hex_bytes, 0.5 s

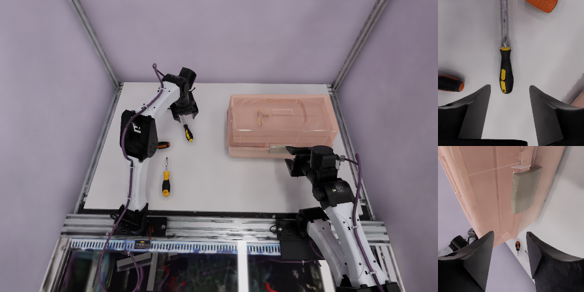R 244 751 423, -4 58 82, 4 82 -58, 46. L -157 841 664, -9 94 33, 94 -2 33, 56. Camera 944, -1 85 52, 100 1 0

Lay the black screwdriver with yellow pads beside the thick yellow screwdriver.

8008008008008008007F68018047FC7F180A809607
